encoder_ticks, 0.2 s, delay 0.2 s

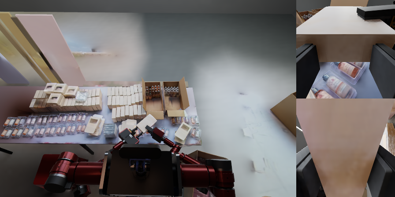R joints 106 -87 28 75 28 10 -103, 384 -19 148, 56 83 1, 1 0 -100, 36. L joints -70 -88 152 -106 53 23 -37, 360 52 146, 69 -68 -25, -71 -71 -1, 50. Camera -109 -26 1373, 54 0 -84, 2 -100 1
3251,1054,2370,2904,2365,2157,880,36,1256,1051,3774,838,2655,2314,1624,50

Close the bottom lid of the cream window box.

3251,1054,2370,2904,2365,2157,880,34,1293,1131,3778,745,2639,2320,1618,50
